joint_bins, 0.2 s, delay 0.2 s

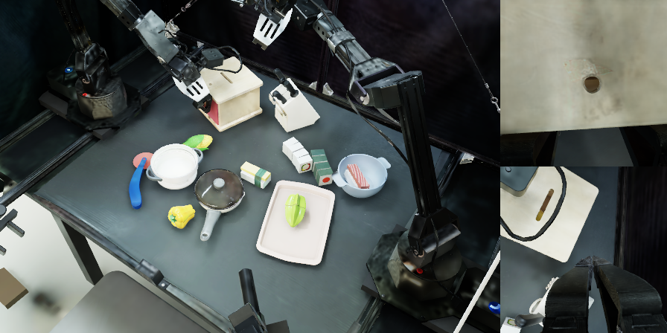R joints -26 34 -46 3 66 -36, 261 111 248, 20 54 -82, 95 10 29, 0. L joints 17 -9 54 34 34 -78, 148 227 50, 37 -14 -92, -36 -93 -1, 40. Camera -605 -449 915, 55 37 -75, 57 -82 1

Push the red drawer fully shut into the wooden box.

128 128 128 128 128 128 0 108 106 126 118 156 126 167
